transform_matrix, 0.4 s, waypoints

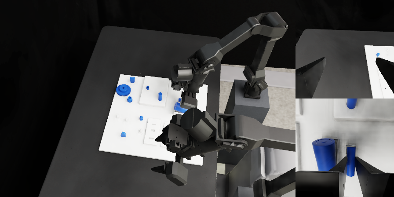R 281 -146 40, 24 -1 -97, -3 -100 0, 10. L 352 249 284, 78 -1 -63, 0 -100 2, 86. Camera 321 694 1096, 8 -61 -79, -99 -13 0
right matrix: 0.971 -0.028 0.238 0.281 -0.027 -1.000 -0.009 -0.146 0.238 0.003 -0.971 0.040; gripper: 0.010
left matrix: 0.627 0.004 0.779 0.352 0.017 -1.000 -0.009 0.249 0.779 0.019 -0.627 0.284; gripper: 0.086

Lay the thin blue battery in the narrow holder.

right matrix: 0.971 -0.026 0.238 0.281 -0.025 -1.000 -0.007 -0.147 0.238 0.001 -0.971 0.034; gripper: 0.005
